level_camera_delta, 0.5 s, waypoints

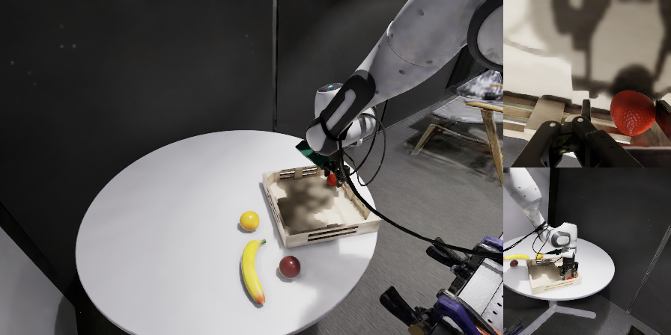R 268 547 694, 18 98 6, -38 2 92, 66. Camera 585, -2 57 82, 100 4 0

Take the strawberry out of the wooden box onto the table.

R497510511502501499460
